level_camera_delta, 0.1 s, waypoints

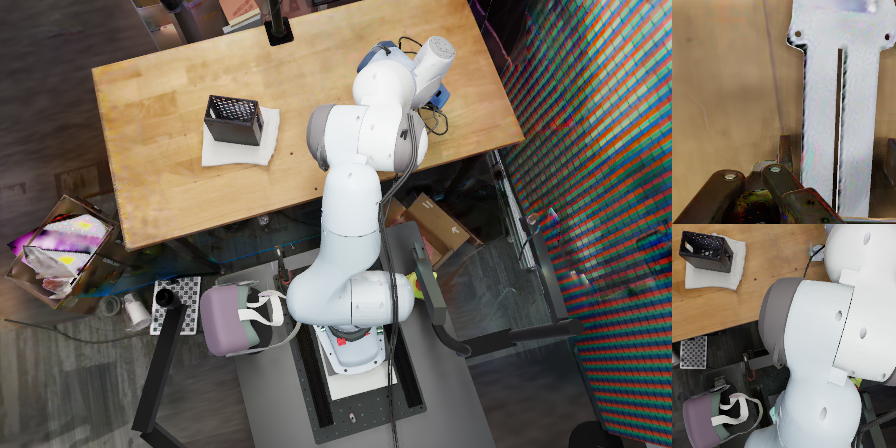R 177 1409 713, -20 98 -1, -13 -1 99, 58. Camera 1422, 0 97 26, 100 0 0

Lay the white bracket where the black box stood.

R500447498499500499499
